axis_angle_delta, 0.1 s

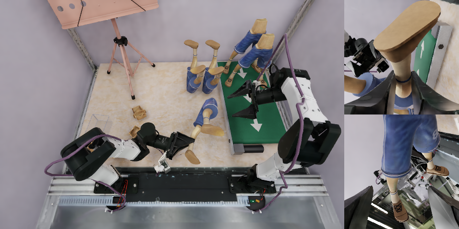R 263 -202 261, 12 87 -47, -60 -32 -74, 80. L 144 -34 164, -30 -95 -3, -6 5 -100, 21. Camera -117 19 860, 50 3 -87, 0 -100 -4

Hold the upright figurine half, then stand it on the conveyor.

right position: 0.0 0.0 0.0; gripper: 8.0
left position: -0.1 0.1 1.4; rotation: -0.63 -0.77 -0.10 4.8; gripper: 0.0
